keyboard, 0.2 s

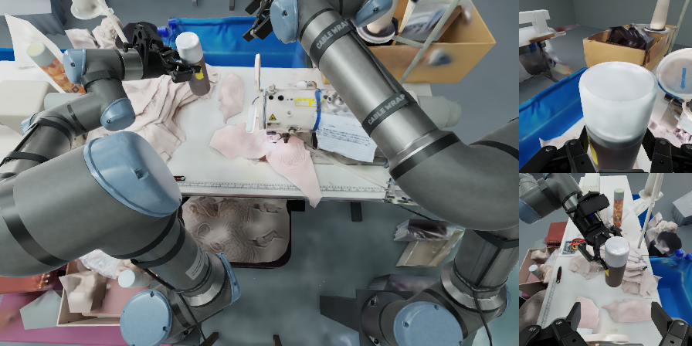R -38 518 598, -69 73 3, 5 1 100, 88. L -205 660 616, 68 52 52, 61 -1 -80, 65. Camera 911, -1 93 37, 100 1 0

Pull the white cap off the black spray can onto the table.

R> a13 f4 w5 q2 j1 L> d10 f2 s1 e4 x40
